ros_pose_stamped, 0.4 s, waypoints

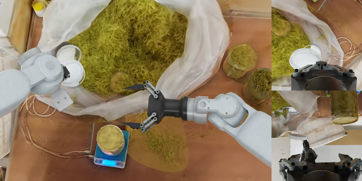R 395 39 232, 0 98 -21, -100 0 0, 101. L 472 247 168, 26 11 -96, -63 77 -9, 1. Camera 133 -27 1250, 29 3 -96, 10 -100 0
right_pose: {position: {x: 0.3946, y: 0.0395, z: 0.2318}, orientation: {x: -0.549, y: 0.551, z: 0.443, w: 0.445}}
right_gripper: {position: 0.1006}
left_pose: {position: {x: 0.4715, y: 0.2473, z: 0.1683}, orientation: {x: -0.338, y: 0.930, z: 0.005, w: 0.143}}
left_gripper: {position: 0.0007}

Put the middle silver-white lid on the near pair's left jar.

right_pose: {position: {x: 0.3950, y: 0.0401, z: 0.2325}, orientation: {x: -0.549, y: 0.551, z: 0.444, w: 0.445}}
left_pose: {position: {x: 0.4018, y: 0.1771, z: 0.2031}, orientation: {x: -0.355, y: 0.914, z: -0.074, w: 0.181}}
left_gripper: {position: 0.0000}
